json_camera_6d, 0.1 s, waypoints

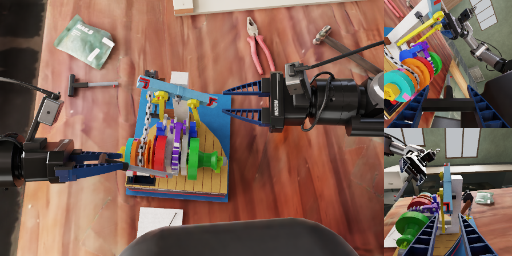R 74 -52 618, -99 -2 16, 8 -93 37, 35. L -138 61 558, 98 -2 22, 22 15 -96, 66. Camera 775, 0 -37 -93
{"right": {"position": [0.074, -0.052, 0.618], "rotation": [-0.145, -0.375, -0.916, 0.076, -0.927, 0.368], "gripper": 0.035}, "left": {"position": [-0.138, 0.061, 0.558], "rotation": [0.018, -0.988, -0.154, 0.219, 0.155, -0.963], "gripper": 0.066}}

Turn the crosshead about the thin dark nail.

{"right": {"position": [0.074, -0.050, 0.618], "rotation": [-0.153, -0.378, -0.913, 0.076, -0.926, 0.370], "gripper": 0.036}, "left": {"position": [-0.171, 0.001, 0.555], "rotation": [0.009, -0.999, -0.048, 0.313, 0.048, -0.949], "gripper": 0.051}}
